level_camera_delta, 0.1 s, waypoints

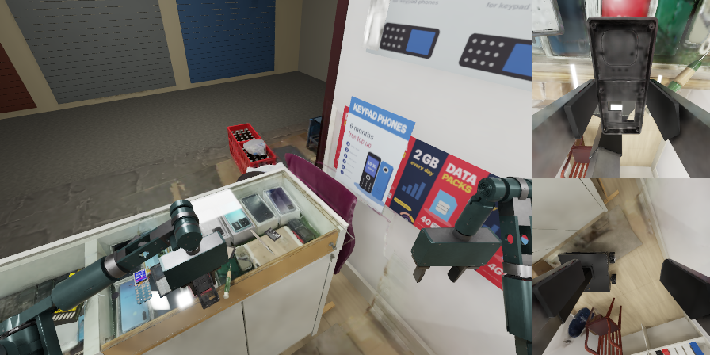R 429 592 364, 2 100 -2, 100 -2 -1, 80. L -174 649 375, 0 100 1, 85 0 53, 47. Base. Camera 694, 0 60 80, 100 0 0

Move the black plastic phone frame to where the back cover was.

R500500500500500500500 L493505499500502500493 B500500500
